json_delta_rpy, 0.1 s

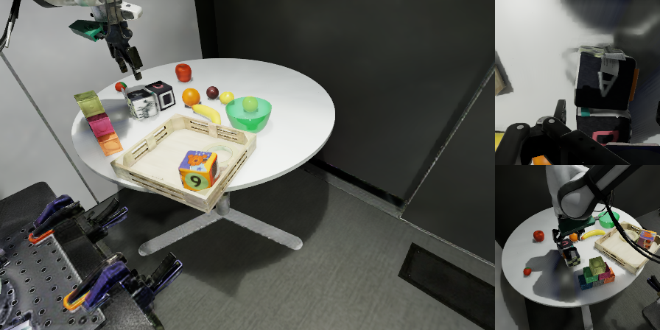R 566 410 150, 3 1 -100, 1 100 1, 88. Camera 206 -426 480, 55 50 -67, 66 -75 -2

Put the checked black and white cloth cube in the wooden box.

{"arm": {"position": {"x": 1.0, "y": 0.5, "z": -2.4}, "rotation": {"roll": -0.1, "pitch": 0.0, "yaw": -0.8}}}
